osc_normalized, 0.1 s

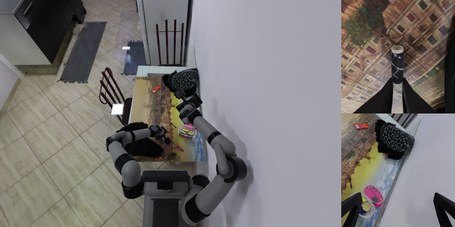R 454 -112 484, 80 0 -60, 37 -79 49, 89. L 423 76 21, 6 8 -100, -70 72 2, 11. Camera -142 -22 1352, 51 1 -86, 2 -100 0

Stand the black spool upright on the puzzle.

[0.000, 0.000, 0.000, 0.000, 0.000, 0.000, -0.98, 0.001, 0.001, 0.002, -0.001, 0.001, -0.005, 0.52]
